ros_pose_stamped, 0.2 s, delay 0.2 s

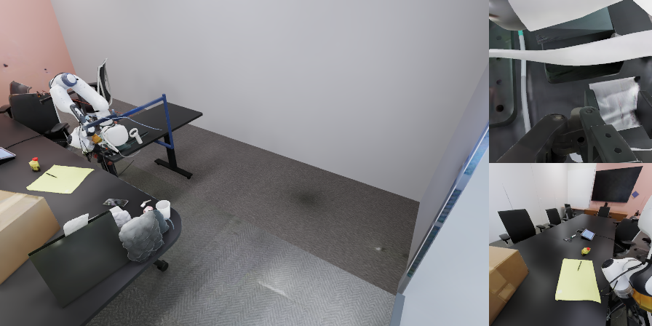R 160 256 31, -72 10 -69, 12 99 1, 37. Camera 1096 2337 1281, -67 -48 -56, -58 81 0
pose: {position: {x: 0.1598, y: 0.2562, z: 0.0313}, orientation: {x: -0.054, y: -0.918, z: -0.030, w: 0.391}}
gripper: {position: 0.0366}

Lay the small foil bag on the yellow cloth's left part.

pose: {position: {x: 0.2134, y: 0.2540, z: 0.0483}, orientation: {x: -0.055, y: -0.920, z: -0.030, w: 0.386}}
gripper: {position: 0.0361}
